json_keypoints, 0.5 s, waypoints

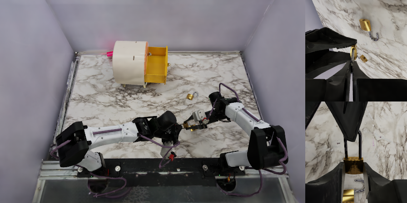R 186 -128 114, -17 90 -40, 92 28 26, 30. L 158 -86 139, 7 -72 -69, 5 69 -72, 4. Camera -154 49 962, 49 -1 -87, -1 -100 0
{"right": {"points": [206.3, -236.1, 161.3, 163.0, -134.9, 107.3, 209.5, -120.6, 120.3]}, "left": {"points": [150.3, 0.2, 221.6, 159.0, -77.9, 130.1, 157.9, -94.7, 147.5]}}

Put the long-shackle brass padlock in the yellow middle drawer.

{"right": {"points": [206.2, -235.9, 163.1, 176.8, -130.1, 113.7, 195.3, -124.5, 118.7]}, "left": {"points": [147.2, 6.6, 229.3, 155.7, -73.4, 139.7, 154.9, -87.2, 154.2]}}
